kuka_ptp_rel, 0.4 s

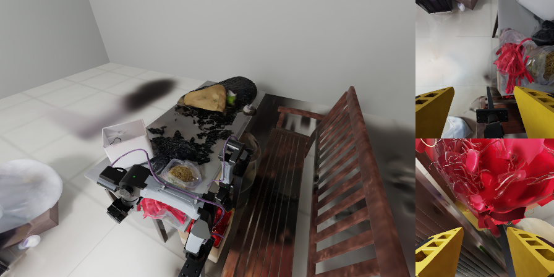R joints 85 129 38 3 0 25, 23 -63 -152, 1 3 -100, 87 -50 -1, 65. L joints 12 78 97 -84 6 12, 274 351 309, 44 -2 -90, -3 -100 1, 93. Camera -168 540 950, 35 -68 -64, -89 -45 0

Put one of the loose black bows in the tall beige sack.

R: PTP_REL {A1 0.27, A2 -23.90, A3 3.23, A4 -27.23, A5 0.19, A6 -0.19}
R: GRIP(65.7)
